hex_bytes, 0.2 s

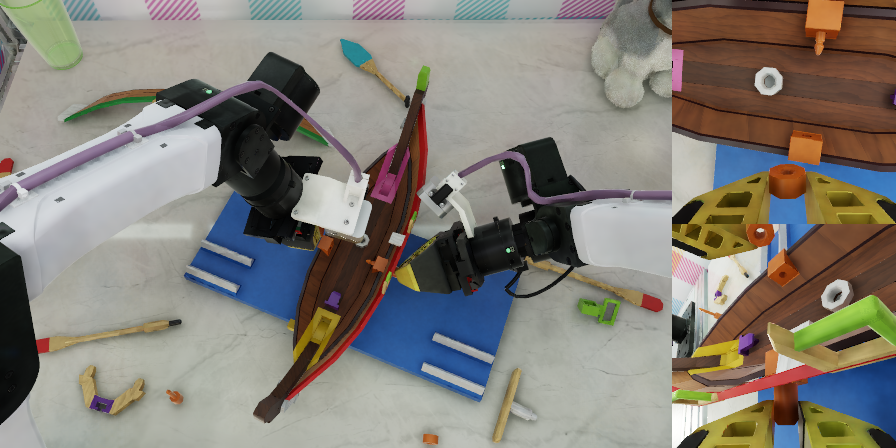R 70 647 270, -89 44 -8, 29 71 64, 11. L -41 620 320, 36 93 4, -28 15 -95, 16. Camera 714, -2 89 46, 100 2 0

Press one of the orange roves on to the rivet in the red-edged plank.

800800800800800800FFF94B8938C380584D920FFF
